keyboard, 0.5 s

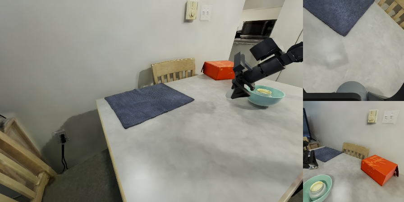R 391 270 524, -46 72 52, 41 -35 84, 62. Camera 351, -1 51 86, 100 3 0

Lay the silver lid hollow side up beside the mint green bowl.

> d25 r1 s3 k7 q11 l26 x2
